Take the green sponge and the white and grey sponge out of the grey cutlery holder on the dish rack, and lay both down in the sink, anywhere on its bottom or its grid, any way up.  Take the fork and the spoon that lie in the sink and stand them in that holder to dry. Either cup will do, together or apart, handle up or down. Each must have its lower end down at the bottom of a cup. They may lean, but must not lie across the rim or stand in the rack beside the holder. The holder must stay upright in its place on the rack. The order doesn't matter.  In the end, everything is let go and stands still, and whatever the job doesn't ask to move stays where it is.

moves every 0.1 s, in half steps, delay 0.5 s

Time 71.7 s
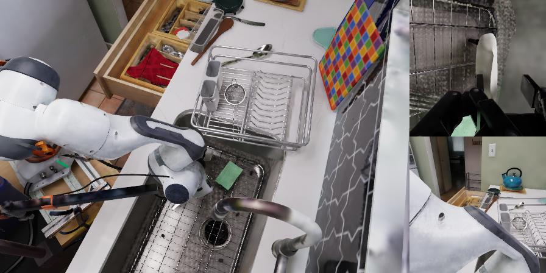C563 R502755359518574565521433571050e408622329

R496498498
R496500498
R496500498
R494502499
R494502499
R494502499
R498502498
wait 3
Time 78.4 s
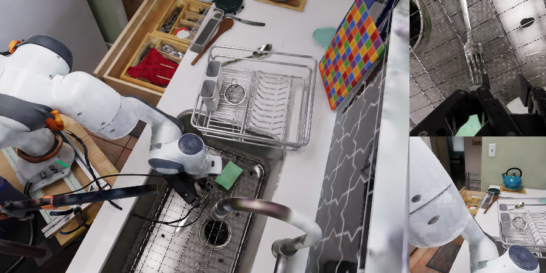C563 R499765331506600495434507574038e412620344

R482504448494486501500
R490502445494486503500
R498500452496488504500
R505498457497488506500
R510498463497490506500
R512498466497490508500
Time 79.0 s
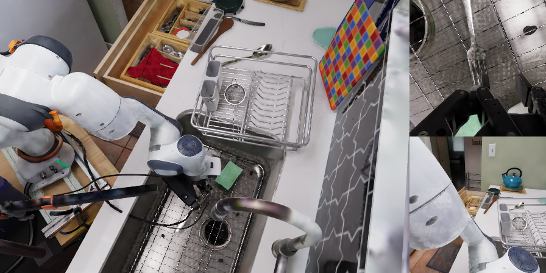C563 R498765328505600493431508572038e412619344

R513502470497492508500
R513504472499492508500
R513506474499494508500
R515510472499494508500
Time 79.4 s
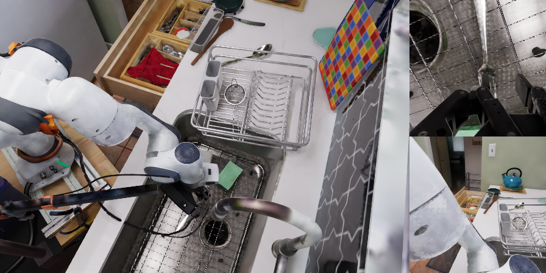C563 R496765321504600491427509568038e411619342

R515512476499494506500
R516514482499496506500
R513516486
R513516490
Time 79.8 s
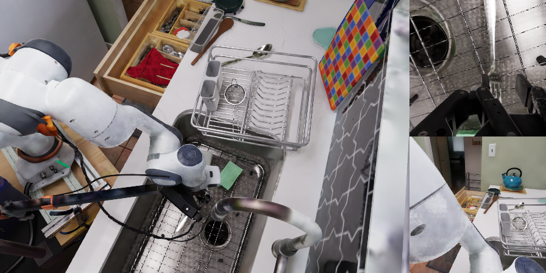C563 R496764317502599490425508565038e411619341

R513514492
R513514492
R513512492
R510510497
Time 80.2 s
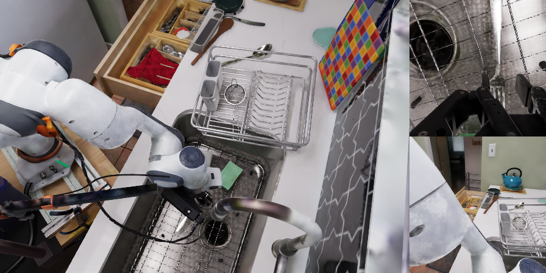C563 R496763315501599489424508564038e411620341

R506506499
hold
hold
R498496502
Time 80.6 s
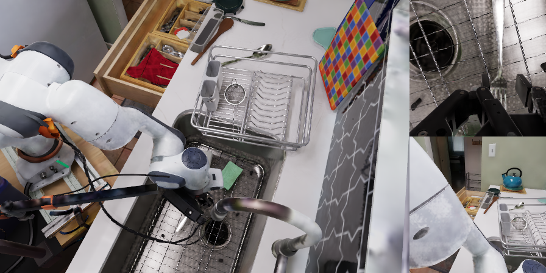C563 R497764314499599489423507564038e412621340

R496496502
R496496502
R496496502
R496496502
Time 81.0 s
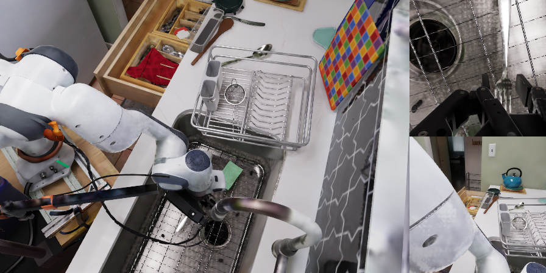C563 R498766313499599489423506563038e414622340

R496496500
R496496500
R496496500
R496496500
R496496502
R496496502
R496498502
R496498500
R496500500
R496500500
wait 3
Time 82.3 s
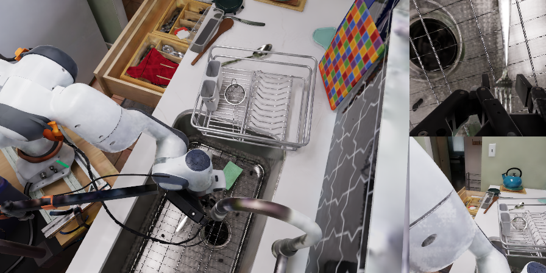C563 R499765314499599489423506563038e414622339

hold
hold
R497504494500496502500
R495508491500492504500
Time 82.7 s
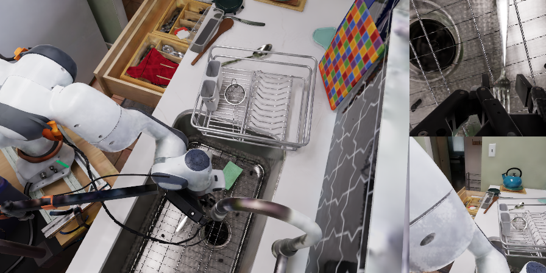C563 R498765314499599489423506563038e413622340

R495508491501492506500
R495512491499492508500
R495516491499490508500
R499518492499492508500
R505522491501494506500
R509528491
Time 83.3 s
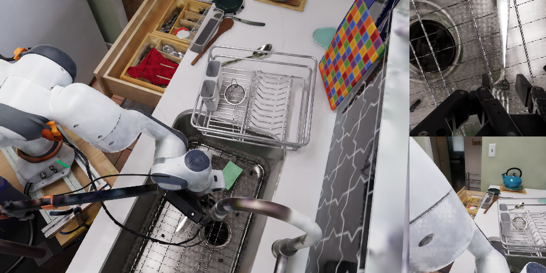C563 R497765313498599489422505562038e413622339

R511530491
R513534490
R517534492
R519534492
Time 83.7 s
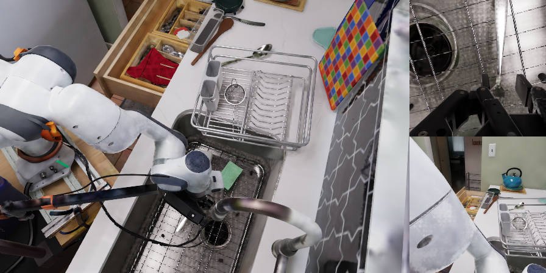C563 R495766312495599489419502559038e413622339

R521534491
R521534489
R523534489
R523536487
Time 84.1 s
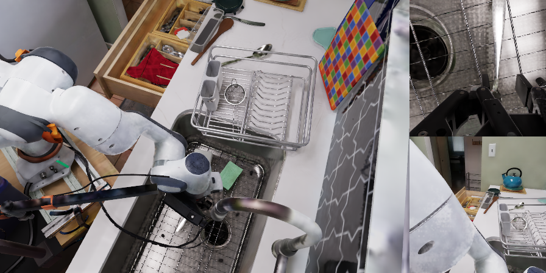C563 R493768312493599489418501558038e414623338

R523538487
R525532487
R525534489
R525534489
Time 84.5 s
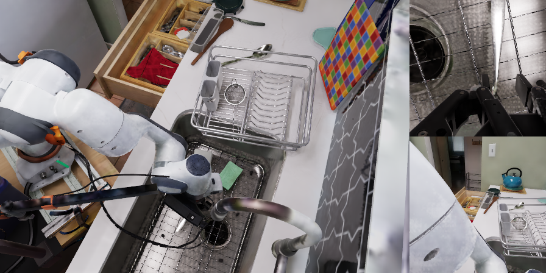C563 R493770312492599489418500558038e415624338

R525530489
R525532489
R525534489
R525532489
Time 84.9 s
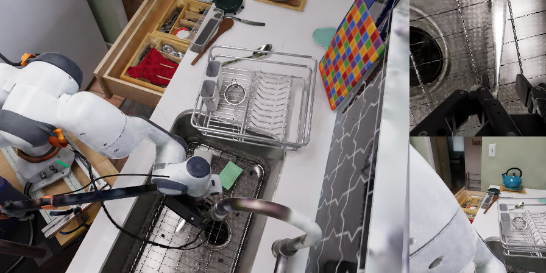C563 R493773312492599490418499558038e416626337

R523534489
R523540489
R523546487
R500500500500500500500
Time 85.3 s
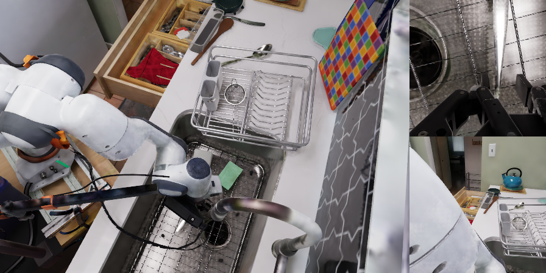C563 R493774312492599490418499558038e416627337

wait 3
R500504500500500500482
R500506500500500500482
R498506500500500500466
R498508500500500500475
R498508500500500500484
R498508500500500500491
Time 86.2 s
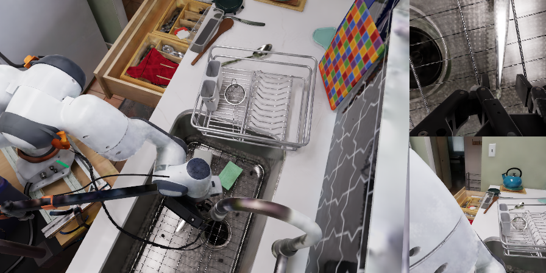C563 R493774312492599490418499558036e417627337

R498508500500500500491
R498508500500500500491
R498508500
R498508500
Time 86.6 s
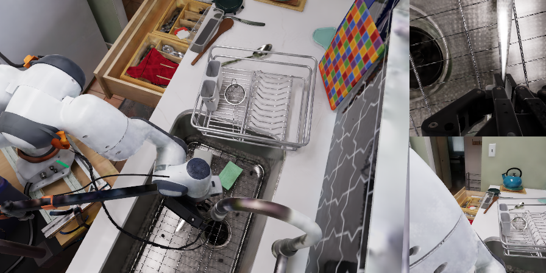C563 R493774311492599490418499557008e416627337

R498508500
R498508500
R500490502
R500474504
R501458506
R503444508
R503448508
R503458508
R501472510
R501480512
R501484512
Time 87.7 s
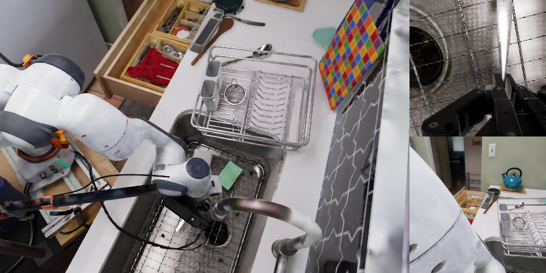C563 R493773311492599489418500557008e416626337

R503484512
R505486509
R505488505
R502494502
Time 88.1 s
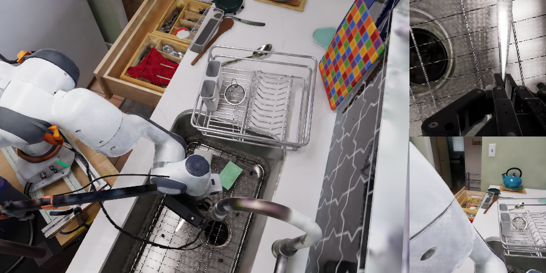C563 R493769311493599488418500557008e414623338

hold
hold
hold
hold
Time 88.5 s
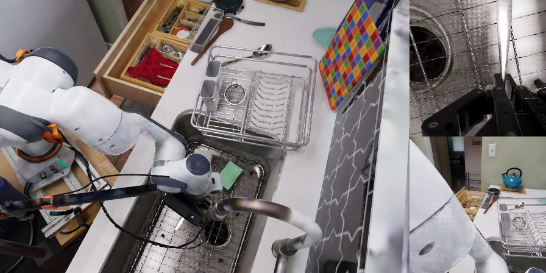C563 R493768312492599489418500557008e414623339

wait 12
R504500500
R504500500
R504500500
R508474513497510492492
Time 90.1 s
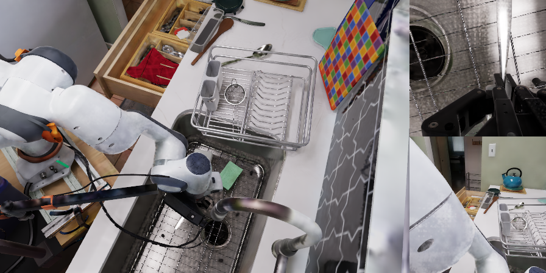C563 R493767312492599490418499558008e413622339

R511448527492520487492
R511408541489532479492
R503376556487538475492
R493350559485542474492
R483338558487546471492
R476334551489546471492
R471336546489546471492
R466338540491544471492
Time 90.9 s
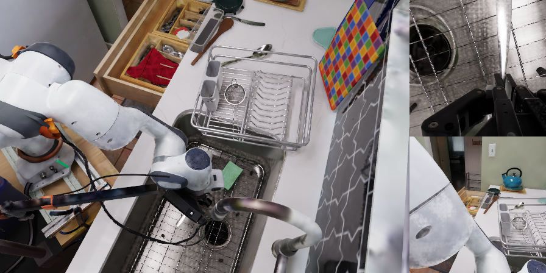C563 R496762315496599488424505564008e411619341

R464340536491544473492
R462342535491544477492
R462342533491544477492
R464344536493542475492
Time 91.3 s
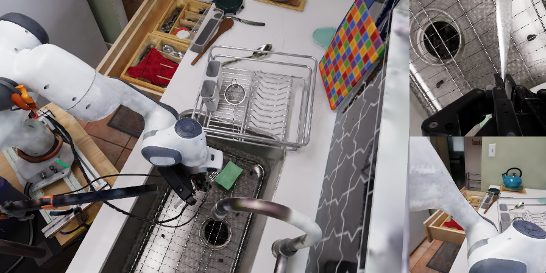C563 R499740323507598482441518578008e399608350

R464346540493540475492
R467352548493538473492
R469356558493536471492
R472364572492534467492
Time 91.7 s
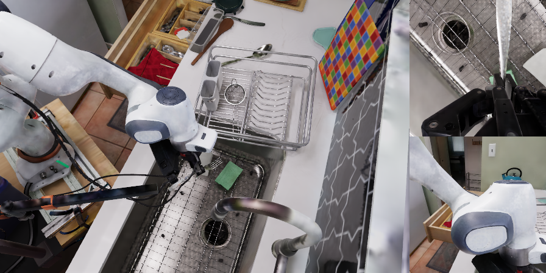C563 R498717328516596477462528588008e384600356

R475370579492532465492
R478380589491528461492
R481386597491524459492
R482400605489520459492
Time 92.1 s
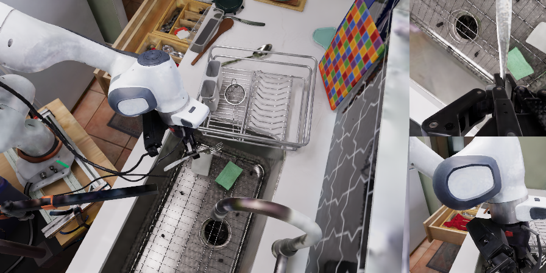C563 R497694334525593471483533593008e368595360

R485408611489518457492
R486428602489514461492
R489442592490510463492
R491452580490508467492
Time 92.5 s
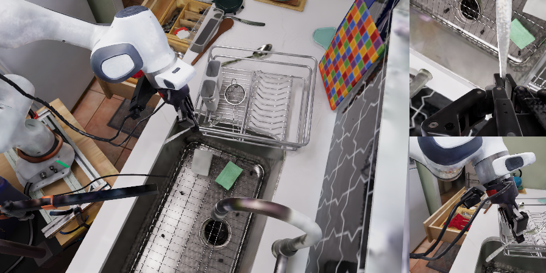C563 R497674348537586465502536593008e356594363

R492468549493506475492
R498472551493506475492
R503470556493504473492
R506466572492502469492
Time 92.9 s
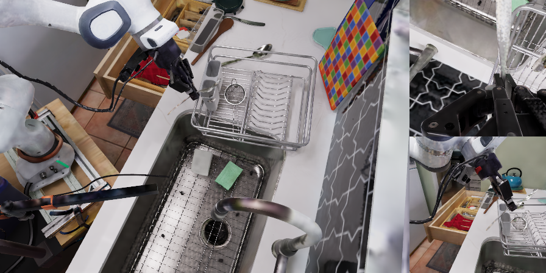C563 R498661366552576460516538591008e348595367

R507470556495502474492
R513470559495500470492
R521468562496498468492
R527468577496496464492
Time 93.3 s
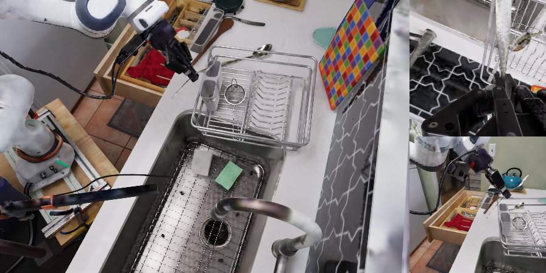C563 R498656377560568457522538590008e346596369

R525476561499496472492
R534484567501492472492
R543488572502488470492
R548492581502486466492
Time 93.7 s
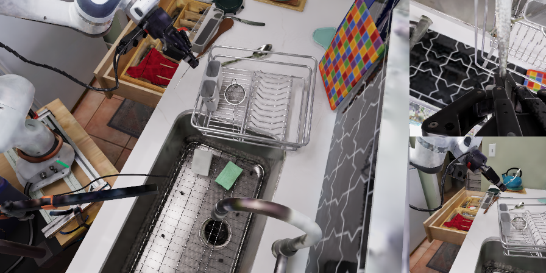C563 R498654387568559456526538589008e345596372

R555504588504482465492
R557512588506480467492
R558514582509480471492
R547510559508484479492
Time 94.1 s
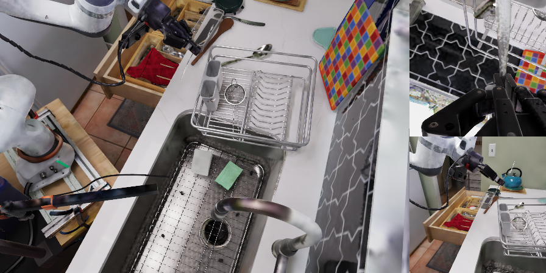C563 R500652397576548457528536589008e346596374

R544510549508484483492
R539506542506486483492
R537506540506486485492
R533508538507486487492
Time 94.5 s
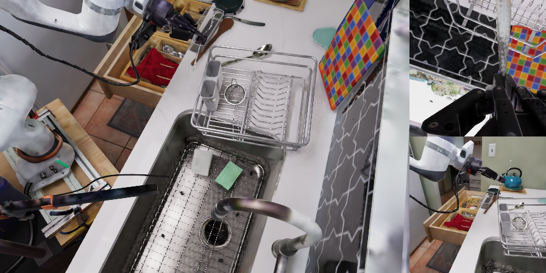C563 R505653408586535463526532591008e352596375

R528504533507488487492
R526502529505490489492
R523500527505490489492
R523500525505492489492
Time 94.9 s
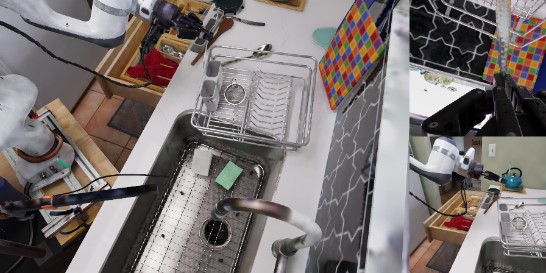C563 R510656414591529469522528593008e359596375

R521500526505492489492
R519498522503494490492
R516494516503496492492
R514490513503498494492
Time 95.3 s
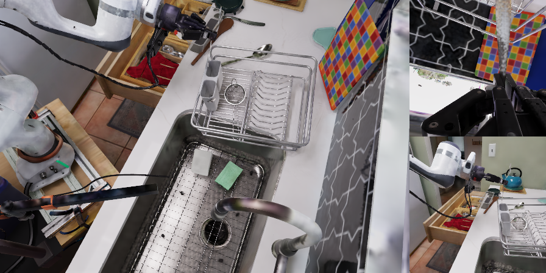C563 R513658418593525474519526595008e363596374

R511488511501498494492
R509488511501498494492
R507488509501498494492
R507492507501498494492
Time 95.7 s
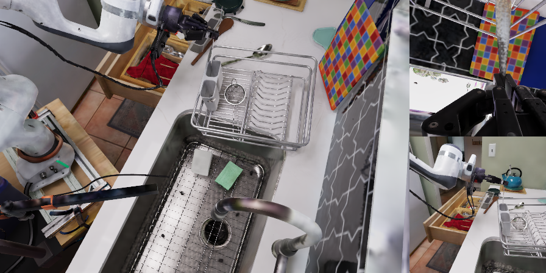C563 R514660420594524477517525595008e365596373

R504496504
R504498502
hold
hold
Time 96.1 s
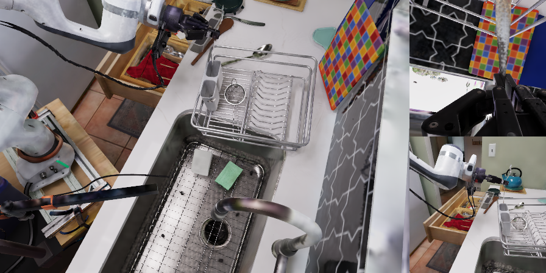C563 R515659421595523478516524596008e366596373

hold
hold
hold
R500526496
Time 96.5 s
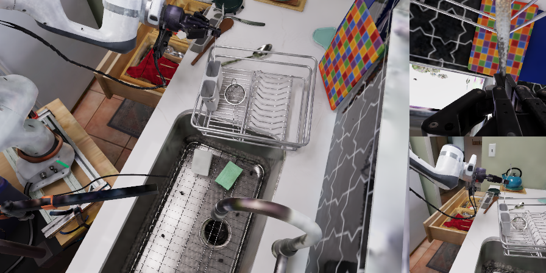C563 R516658421595521479516524596008e367596373

R501552492
R502580486
R502602482
R498584484
R498584486
R497584488
